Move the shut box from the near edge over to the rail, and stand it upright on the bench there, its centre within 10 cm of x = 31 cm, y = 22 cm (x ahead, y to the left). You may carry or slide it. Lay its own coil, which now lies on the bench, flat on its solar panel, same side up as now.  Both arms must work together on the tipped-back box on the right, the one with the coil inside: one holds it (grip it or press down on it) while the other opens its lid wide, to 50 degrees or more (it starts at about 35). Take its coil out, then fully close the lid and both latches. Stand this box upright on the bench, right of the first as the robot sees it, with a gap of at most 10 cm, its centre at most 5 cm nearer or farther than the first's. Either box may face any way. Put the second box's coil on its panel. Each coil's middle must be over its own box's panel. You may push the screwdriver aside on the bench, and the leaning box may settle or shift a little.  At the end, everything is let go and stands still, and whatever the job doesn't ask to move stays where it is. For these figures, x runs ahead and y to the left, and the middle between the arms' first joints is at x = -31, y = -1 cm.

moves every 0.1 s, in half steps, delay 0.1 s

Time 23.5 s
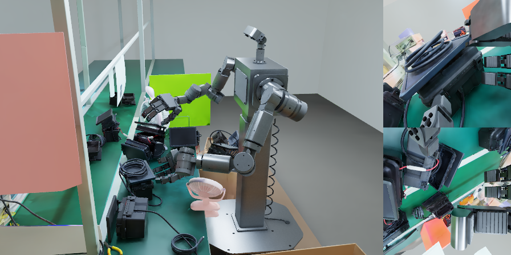C520 R450664736443582492569552550101e528652844 L458705643420541455459517589076e554660580

hold
hold
hold
hold
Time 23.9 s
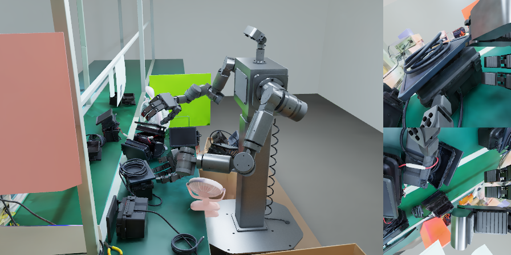C520 R450664736443582492568553550101e529653844 L458705644420541456459517590076e554660580

hold
L494496513
L489492525502502498500
L486494515
L486498496
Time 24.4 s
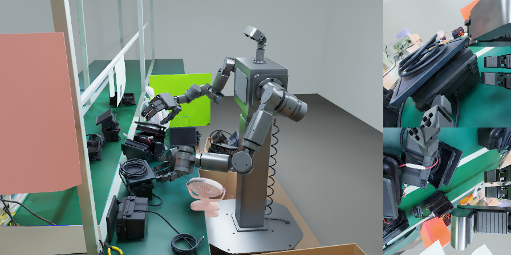C520 R450664736443582492569553550101e529653844 L457705647420542456460517590076e552660582

L489500491500504500500
L489500491
L489500491500504500500
L489498491500504500500
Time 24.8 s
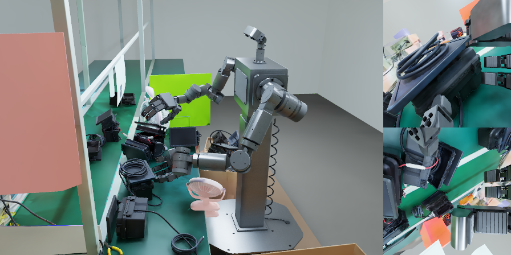C520 R450664736443582492568553550101e529653844 L455705645419542458462517591076e550659583

L489498489500504498500
L489500489500506500500
L489500491
L491500491500504500500
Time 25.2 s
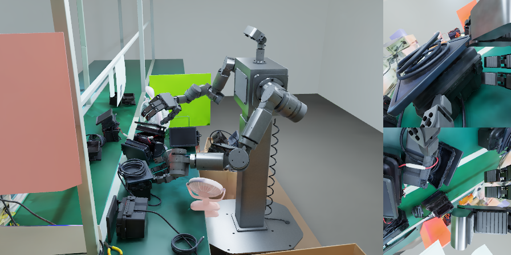C520 R450664736443582492568553550101e529653844 L453705643418543462466518592075e548657583

L491498491
L491498493502502500500
L494500495
hold
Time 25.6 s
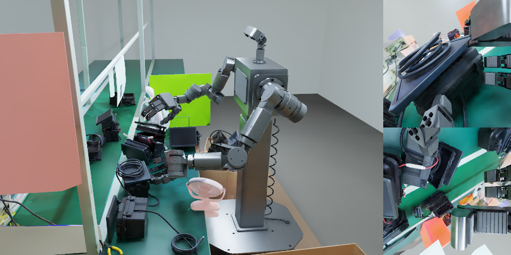C520 R450664736443582492568553550101e529653844 L452705642417543464468517593075e546656584

hold
hold
R500502500e498494504
R500504502e496494504
R498506504504500500500e498494504
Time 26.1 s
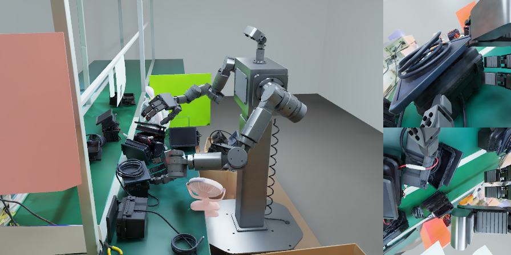C520 R450664736443582492569553550101e528652844 L452705642417543464468517593075e546656584

R498512504506498501500e496492504
R500516502504496498500e493490505
R495516506508496503500e493490505
R497518506510494503500e493488507
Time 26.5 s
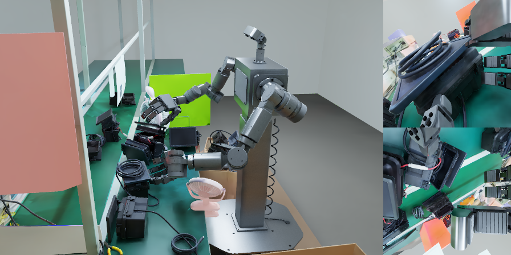C520 R450667736444582494568551553101e527651845 L452705642417543464468517593075e546656584

R499520506510492503500e493486507
R503522506512492503500e495488508
R506524505514492504500e493488507
R510526503512490501500e493486507
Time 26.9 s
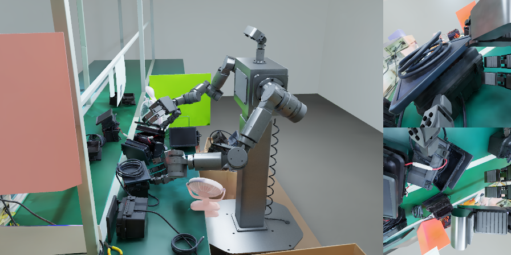C520 R450671738443582497565547560101e526648846 L452705642417543464468517593075e546656584

R514526504514490502500e493486507
R515528506514490504500e493486507
R516530504512490499500e495486508
R516528504512490499500e495488506
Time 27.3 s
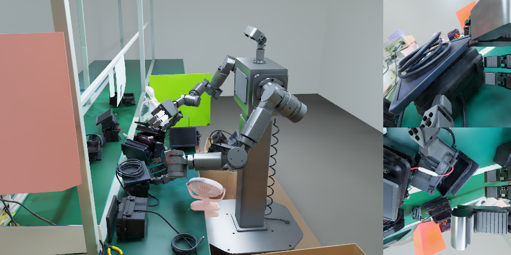C520 R453677738444583500560541569101e525646848 L452705642417543464468517593075e546656584

R515524506512492501500e495490506
R513520506510494501500e497492506
R512516503506494499500e498494504
R508510503504496498500e498496502
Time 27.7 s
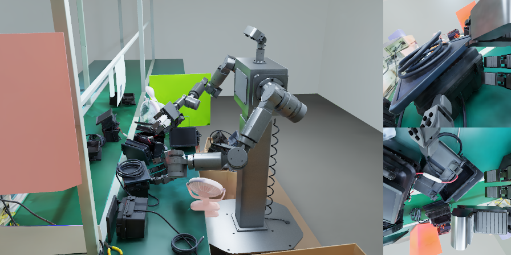C520 R455682739444583504557535574101e524644849 L452705642417543464468517593075e546656584

R504504500e500498500
hold
hold
hold
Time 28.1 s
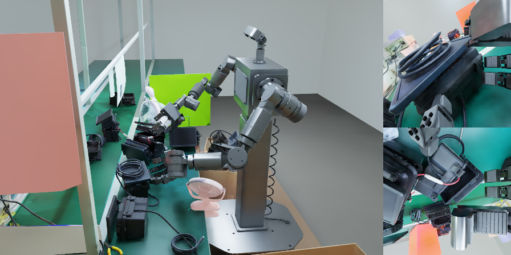C520 R456683740444583504556534575101e524644849 L452705642417543464468517593075e546656584

hold
hold
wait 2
R498514500 L507494513
R496528502 L515486526
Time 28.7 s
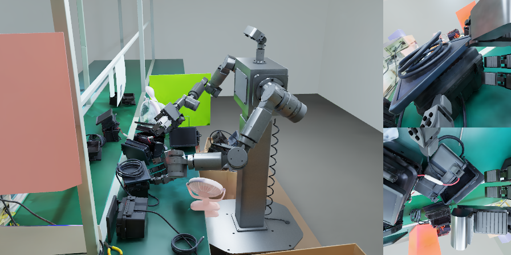C520 R456683740444583504556534575101e524644848 L452705642417543464468517593076e546656584

R492546501 L526472541500500498500
R490560501502500500500 L533462550500498498500
R490558501 L536434538511482487500
R490552501 L542418523523468474500
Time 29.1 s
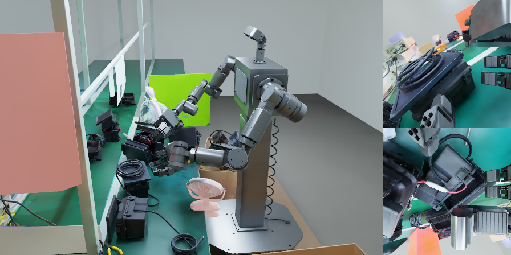C520 R454693740444583505556533576101e523646846 L457697650421547461465516592076e547657583

R486540500 L539416510525464475500
R484532500 L536418504525464475500
R490516499500500500473 L533448494523464474500
R498502500500500500473 L530472485523464474500
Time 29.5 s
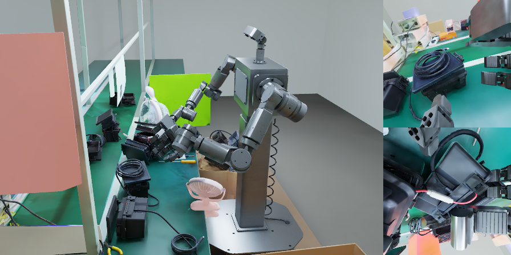C520 R451702741445583506557533576087e522648842 L466681652445569454443509582076e549657580

R500498500500500500478 L528486479525464473500
R500498500500500500469 L529490477525464473500
R500500500500500500460 L529492475523464472500
R500502500500500500460 L529492475523462472500
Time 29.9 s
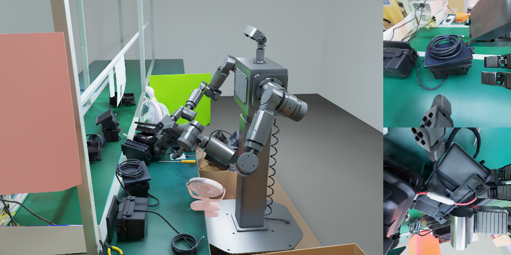C520 R451702741444583506557533576072e522648842 L472678648475587457425510565076e554659577

R500500500500500500460 L529492477525462473500
L529492477523464472500
L522494480519472478500
L516496484514478485500
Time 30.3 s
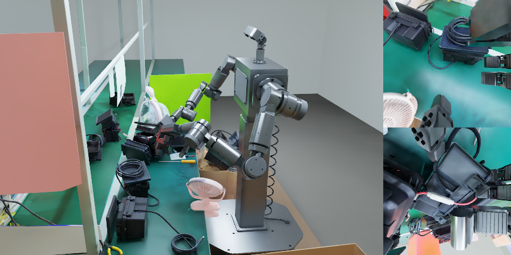C520 R451702741444583506557533576072e522648842 L478676643504596471412517545076e558661574

L509500493507490493500
hold
hold
hold
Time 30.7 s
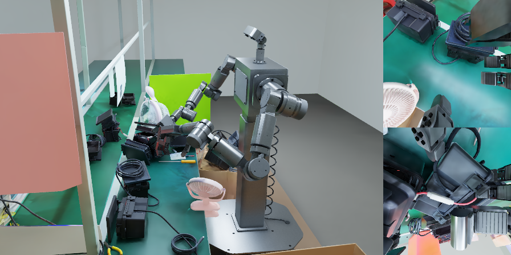C520 R451702741444583506557533576072e522649842 L480675642510597476410519540076e560662573

R502484498496500502490
R504470498493500505490
R506472483493504505490
R506480466494510503490
R507488451494516503490
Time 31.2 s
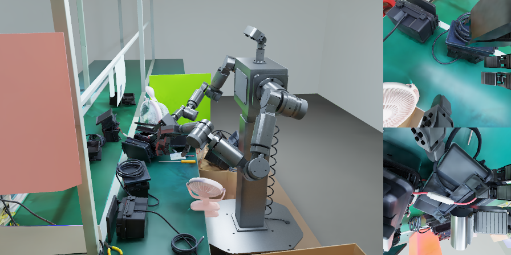C520 R453698738443582504558536573072e525652841 L480675642510597476410519540076e560662573

R509494441494518503490
R509498435492518499490
R505500432494518497490
R504502430494520499490
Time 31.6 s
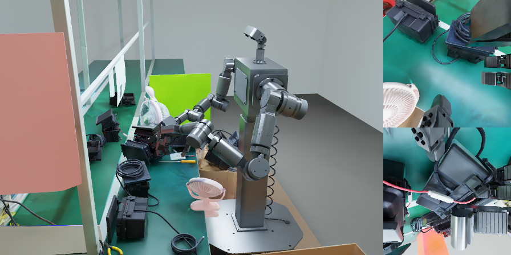C520 R454698726443582508566540564072e537667827 L480675642510597476410519540076e560662573

R504502430492520499490
R504504428492520497490
R504504428492520497490
R508504428492520497490
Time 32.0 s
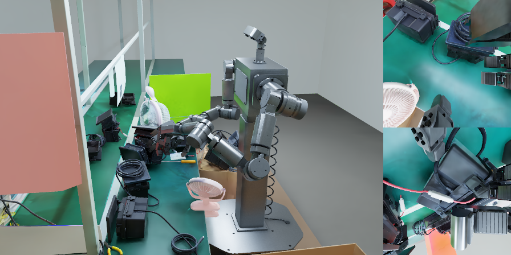C520 R454698712444582513574542552071e550677802 L480675642510597476410519540076e560662573

R510504431490520497490
R516504431486520496490
R520506432482522496490
R527506437481522494490
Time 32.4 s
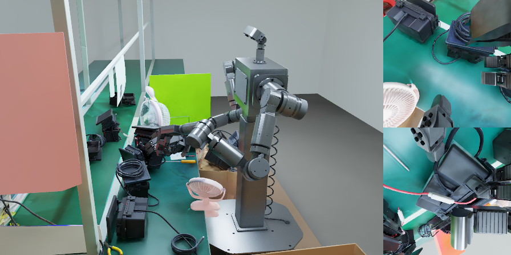C520 R455699699447583516581545537071e563675776 L480675642510597476410519540076e560662573

R533506439481522494490
R542506450483522494490
R549504459484520496490
R554506468486520496490
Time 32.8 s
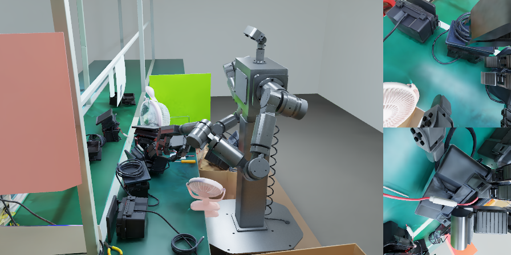C520 R463700687451586515587547518071e572666759 L480675642510597476410519540076e560662573

R557512472487520494490
R538514482489516487490
R517514494494514481490
R507506495493508487460
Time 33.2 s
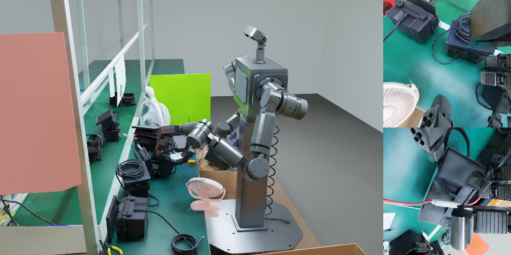C520 R471701682456589515590543504070e574665757 L480675642510597476410519540076e560662573

R504504496494502495460
R502502500500500500460
hold
hold
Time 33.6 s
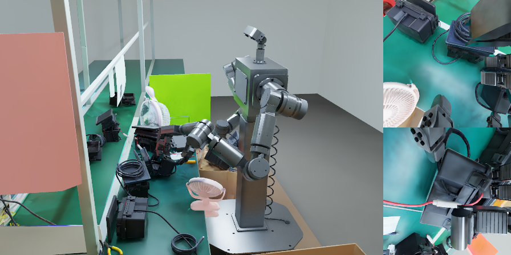C520 R472701682460591514591540501068e573665756 L480675642510597476410519540076e560662573

hold
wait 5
R500500500500500500529
R500498500500500500529
R500500500500500500540
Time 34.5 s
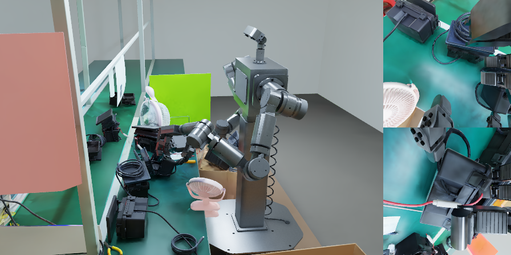C520 R472702682460591514592540501075e573665757 L480675642510597476410519540076e560662573

R500500500500500500526e484514516
R504484500500500500518e496514518
R510472501498498500507
R515456508
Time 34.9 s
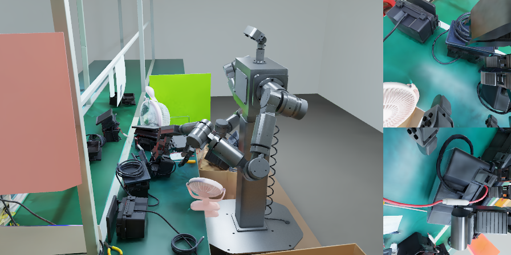C520 R473701683461591514592539500107e574666759 L480675642510597476410519540076e560662573

R518446516
R499464542496486500500e546512525
R481488566494472499500e541510527
R471496581492466501500
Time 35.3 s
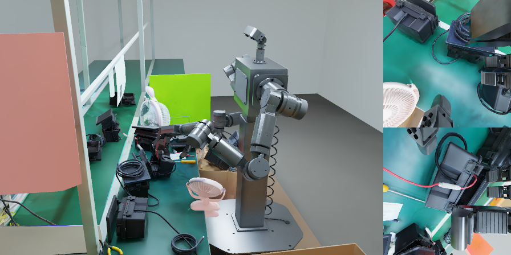C520 R473692690460591510592540507107e583666760 L480675642510597476410519540076e560662573

R466496585496466504500
R465504563498476504500e463532546
R468514535498484504500e448542569
R483506512496490504500
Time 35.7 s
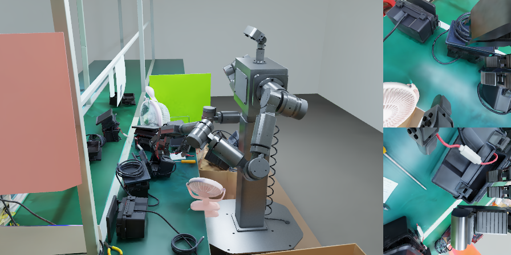C520 R467695705460592499589539524108e582670767 L480675642510597476410519540076e560662573

R494494501
R498490496e500500498
R499490494e501498494
R499490494
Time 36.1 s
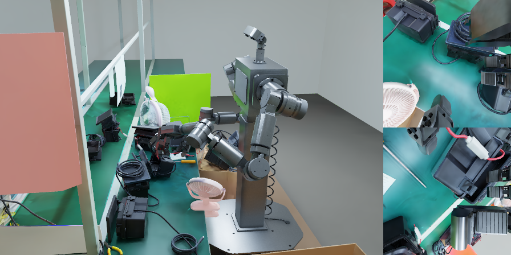C520 R466697706459591497588540526108e578674773 L480675642510597476410519540076e560662573

R498494498
R500496498
hold
hold
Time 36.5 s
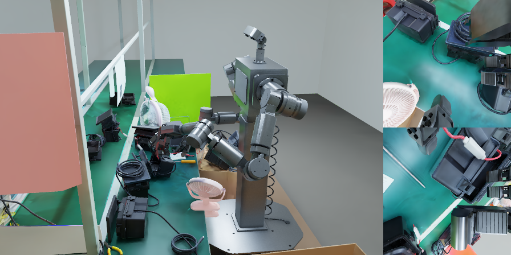C520 R465696706459591497588541526108e578674773 L480675642510597476410519540076e560662573

hold
Re494510519
Re483522546
Re475526560
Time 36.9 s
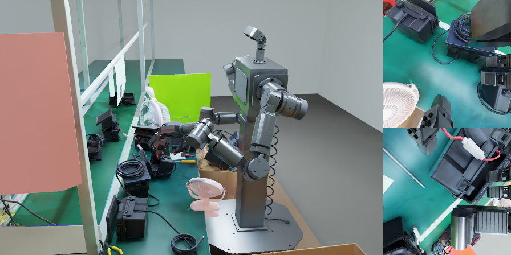C520 R465696706459591496588540525108e578675775 L480675642510597476410519540076e560662573

hold
R498496504
R500494498
R500496498
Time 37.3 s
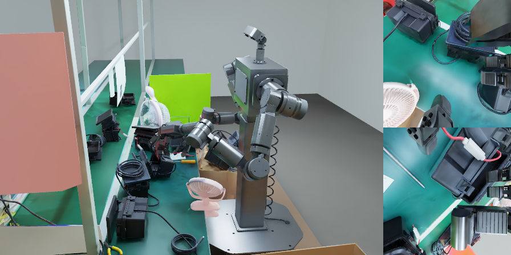C520 R465696706459591497588540526108e575677780 L480675642510597476410519540076e560662573

hold
hold
hold
hold
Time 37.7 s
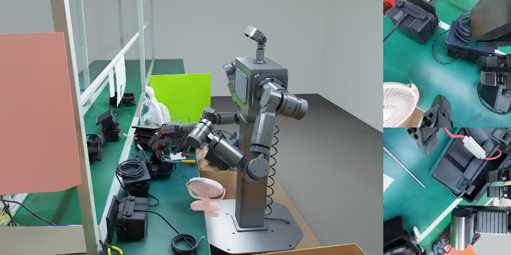C520 R465696706459591497588541525108e574677781 L480675642510597476410519540076e560662573

R488512499502498496500
R478526500505494492500
R480530500504496496500
R484530498
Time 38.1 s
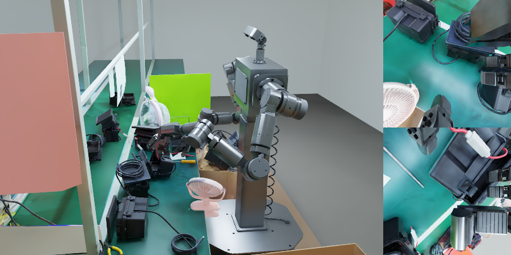C520 R463699706461592498588538528108e571677781 L480675642510597476410519540076e560662573

R492522499500500500472
R498508500500498500472
R502502500500500500512
hold
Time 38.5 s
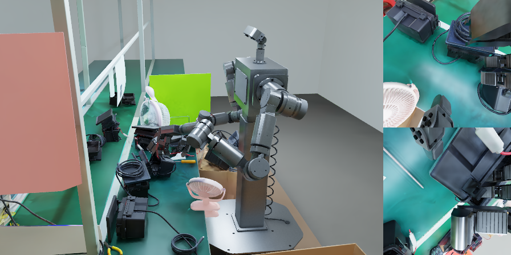C520 R461703706461592498588538529080e565679787 L480675642510597476410519540076e560662573

hold
hold
R500500500500500500470
R500498500500500500470
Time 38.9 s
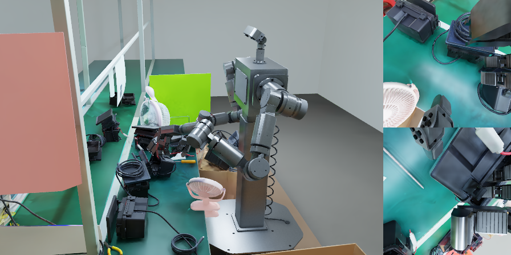C520 R461703706461592498588538529075e565679787 L480675642510597476410519540076e560662573

R500500500500500500460
R500500500500500500460
R500500502500500500460
hold
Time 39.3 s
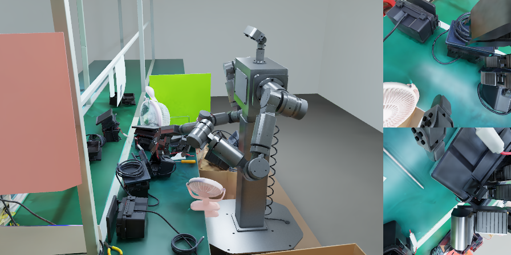C520 R461703706461592498588537528070e565679788 L480675642510597476410519540076e560662574

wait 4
R522500504497510508490 L493500511500498502506
R543502511494522515490 L487500525500496504506
R547508511494524517490 L479496544501494506510
R540506506496520522490 L474494557503492508508
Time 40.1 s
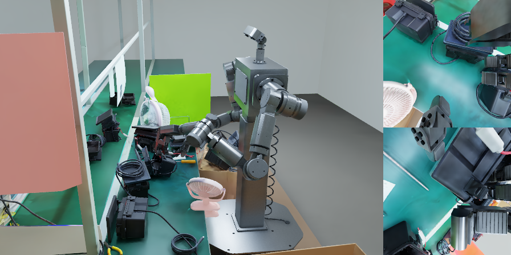C520 R466702707455589499588545518069e566680794 L478676645509597476409518538082e559664577

R534504504497514528490 L471494563505492509510
R530504505497510530490 L471494563503492508508
R528506505496504532490 L471494563503492508510
R524508503498500532490e496496479 L471494565503492508508
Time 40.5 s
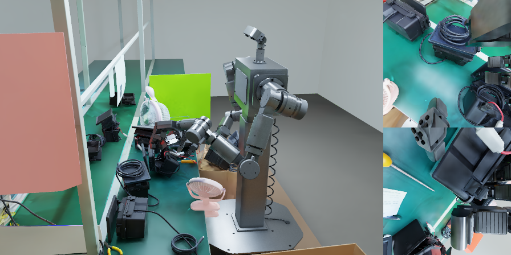C520 R474704708439579501579561508069e564680795 L472674658504598479406511533094e557667591

R520506504498496532490e493496473 L471496563503490508510
R520508502498492532490 L471494563503490510508
R514508504497492524490 L471494563503492510510
R508504503498494518490 L473494563505492509508
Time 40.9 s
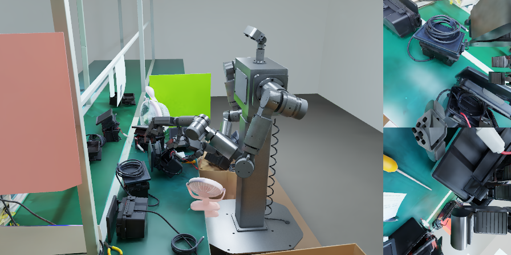C520 R478706708423564497563577509069e561679791 L465673671499598481404504526106e557668605

R504500502499498510490e501494476 L478496550503494506507
Re516498486 L484496538502496504505
L492498519
L497498506
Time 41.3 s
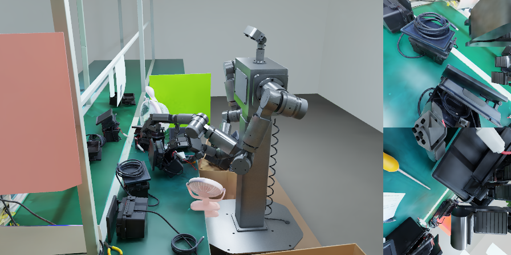C520 R479706709419559495558581510069e559678787 L461672680496598483403500522114e558668616

hold
hold
L495512508
L490524515
L484540518500498500500
